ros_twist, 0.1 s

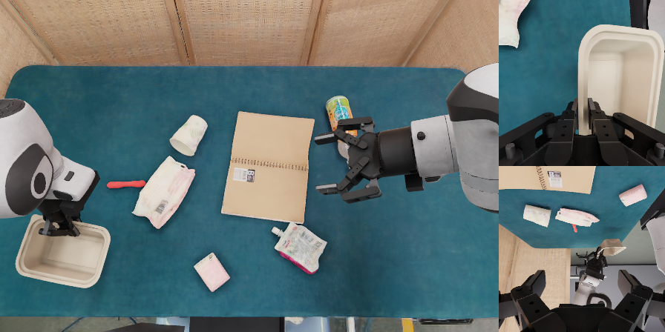R 401 -121 298, -3 86 -51, -100 -3 0, 85. L 283 379 118, -36 0 -93, -93 10 36, 10. Camera 169 -10 868, 36 2 -93, 8 -100 1

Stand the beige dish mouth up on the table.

right_twist: {linear: {x: -0.014, y: -0.068, z: -0.008}, angular: {x: -0.62, y: -0.01, z: 0.01}}
right_gripper: {position: 0.085}
left_twist: {linear: {x: 0.008, y: 0.001, z: -0.125}, angular: {x: 0.00, y: 0.00, z: 0.00}}
left_gripper: {position: 0.010}
